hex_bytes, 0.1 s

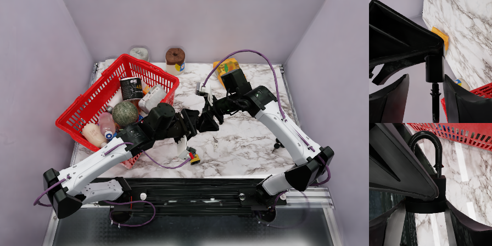R 77 696 377, -82 58 -4, 12 23 96, 57. L 47 678 380, 82 47 33, -45 88 -14, 49. Camera 973, 2 88 47, 100 -2 0

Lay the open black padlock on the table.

7928517BC80A8057F4D6D8027FB7FA800800800851
